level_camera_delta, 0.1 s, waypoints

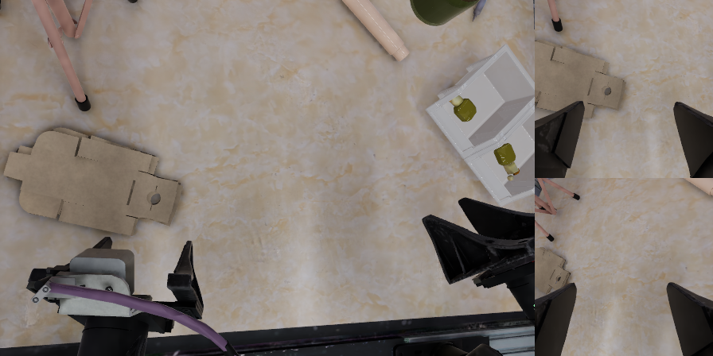R 354 453 -15, -38 33 86, 87 43 23, 91. L -23 491 -53, 14 46 88, 97 -23 -3, 91. Camera 703, 24 97 6, 97 -24 0

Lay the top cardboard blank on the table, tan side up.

L485535525478463490500
